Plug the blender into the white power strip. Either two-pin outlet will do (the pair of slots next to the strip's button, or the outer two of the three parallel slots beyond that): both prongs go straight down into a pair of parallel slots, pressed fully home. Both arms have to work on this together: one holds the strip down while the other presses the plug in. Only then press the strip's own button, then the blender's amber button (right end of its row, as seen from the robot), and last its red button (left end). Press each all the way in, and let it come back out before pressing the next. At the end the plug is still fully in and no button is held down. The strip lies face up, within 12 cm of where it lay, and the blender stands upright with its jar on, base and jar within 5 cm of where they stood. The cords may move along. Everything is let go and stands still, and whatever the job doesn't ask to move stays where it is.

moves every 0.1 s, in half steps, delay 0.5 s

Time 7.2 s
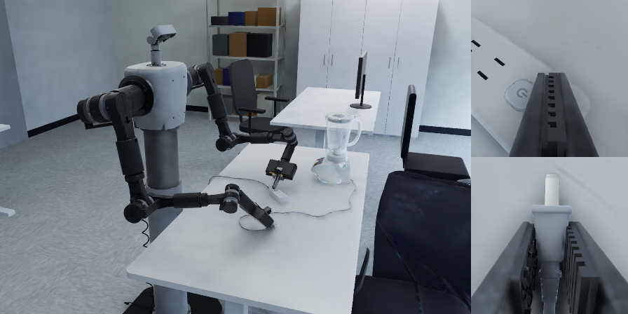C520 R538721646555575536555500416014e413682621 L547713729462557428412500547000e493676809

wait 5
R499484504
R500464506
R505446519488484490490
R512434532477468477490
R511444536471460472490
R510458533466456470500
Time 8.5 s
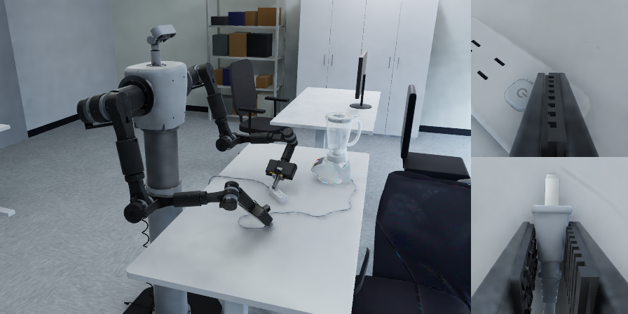C520 R537716649554576536559496419014e413681620 L547713729462557428412500547000e493676809

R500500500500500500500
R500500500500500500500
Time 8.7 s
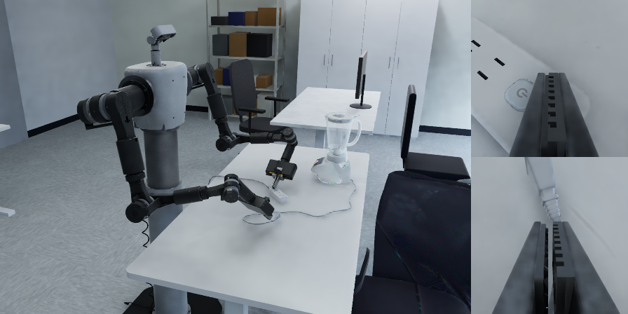C520 R538711652556574536567485427002e414681618 L547713729462557428412500547000e493676809

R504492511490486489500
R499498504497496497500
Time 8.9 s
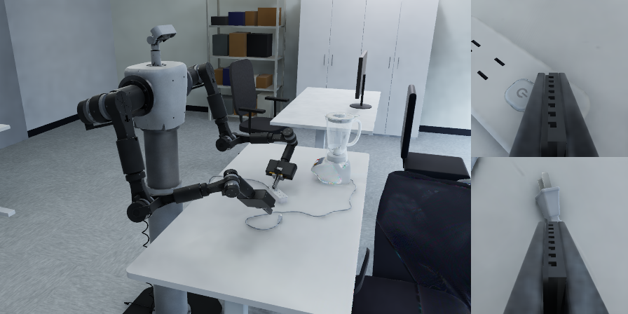C520 R539706657559572536577463447000e415679614 L547713729462557428412500547000e493676809

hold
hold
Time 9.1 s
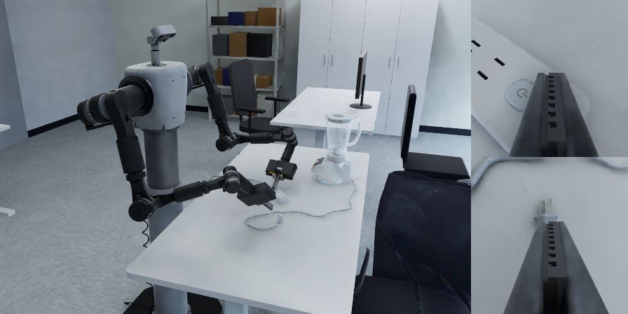C520 R540704658560571537577459451000e415679613 L547713729462557428412500547000e493676809

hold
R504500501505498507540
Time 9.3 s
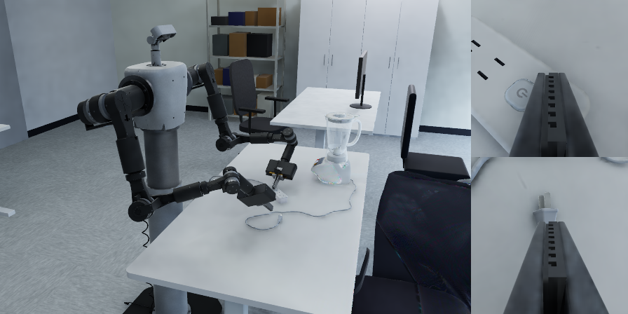C520 R539705659561571536578455457000e415679612 L547713729462557428412500547000e493676809

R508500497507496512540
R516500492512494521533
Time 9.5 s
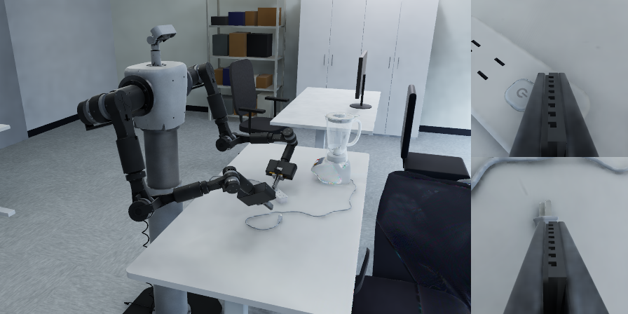C520 R540704659561570536578455457000e416678612 L547713729462557428412500547000e493676809

R521500494520492531513
R530496489521492535500
R532496488522490537500
R531502493517492530500
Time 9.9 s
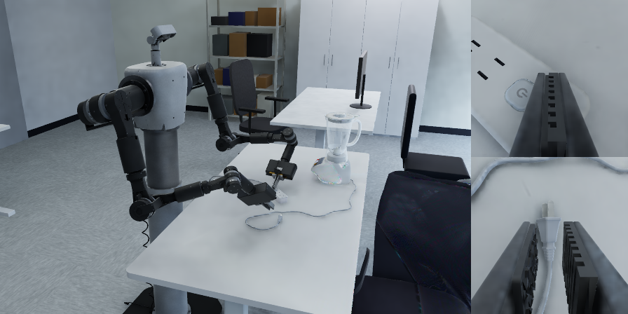C520 R540705659558572538580458457023e417677612 L547713729462557428412500547000e493676809

R528510494512496521500
R518514496508498510500
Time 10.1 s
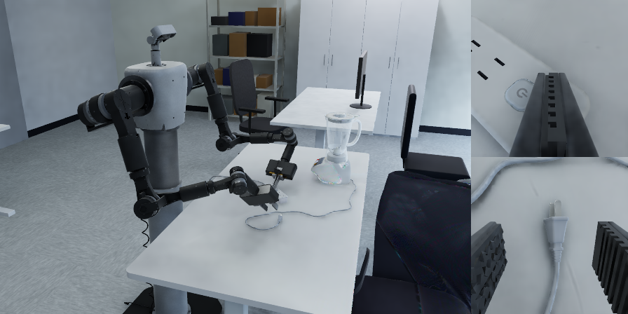C520 R540706659549575544585469458045e423674611 L547713729462557428412500547000e493676809

R512512498
R504510499
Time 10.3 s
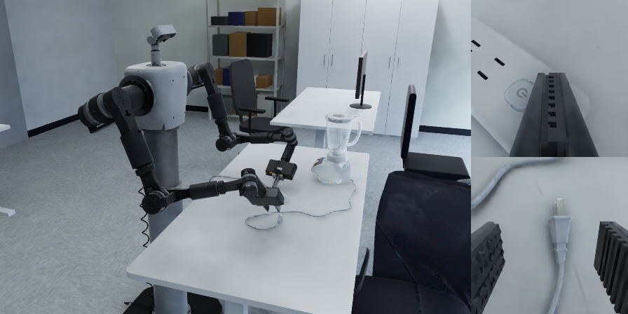C520 R543707658533577554591490460046e434667611 L547713729462557428412500547000e493676809

hold
hold
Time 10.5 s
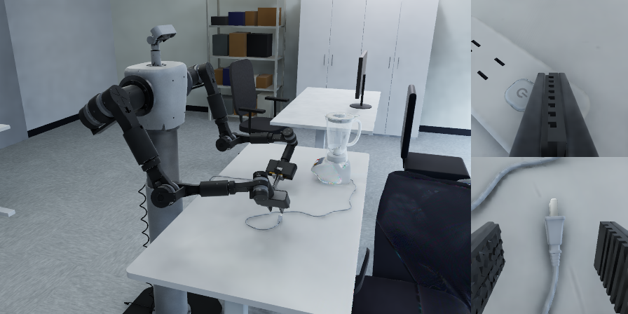C520 R546708657525577558592499462046e441662612 L547713729462557428412500547000e493676809

hold
R503512508500498500500
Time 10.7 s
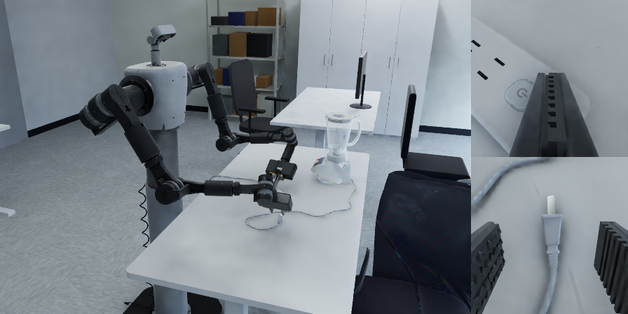C520 R547709657524577560593500462046e443661612 L547713729462557428412500547000e493676809

R505524513500494500500
R506538517500494500494
